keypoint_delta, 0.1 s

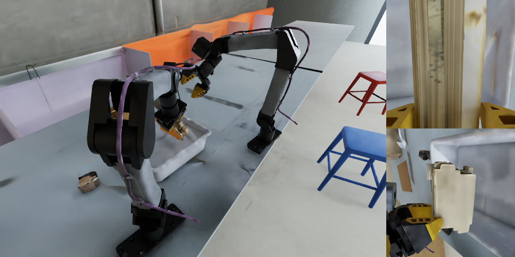R -18 358 763, -64 58 -50, 40 81 43, 92. L -73 423 611, 4 90 44, 61 -36 70, 43. Camera 601, 0 60 80, 100 0 0

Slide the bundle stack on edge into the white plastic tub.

R561495517489528523511515542 L490530491434538436440491448
